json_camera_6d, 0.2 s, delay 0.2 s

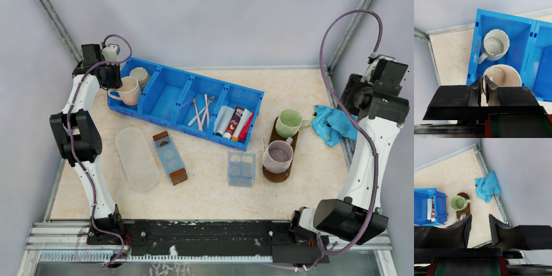R 425 -96 785, 29 -27 92, 92 33 -20, 45. L -357 -223 1086, 13 -26 96, 99 12 -10, 8. Camera 964, -3 -49 -87
{"right": {"position": [0.425, -0.096, 0.785], "rotation": [0.246, -0.907, -0.341, 0.924, 0.326, -0.198], "gripper": 0.045}, "left": {"position": [-0.357, -0.223, 1.086], "rotation": [0.091, -0.959, -0.268, 0.987, 0.122, -0.101], "gripper": 0.008}}

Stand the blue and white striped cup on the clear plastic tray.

{"right": {"position": [0.424, -0.096, 0.785], "rotation": [0.246, -0.908, -0.340, 0.925, 0.325, -0.198], "gripper": 0.045}, "left": {"position": [-0.365, -0.240, 1.026], "rotation": [0.094, -0.946, -0.310, 0.986, 0.131, -0.100], "gripper": 0.000}}
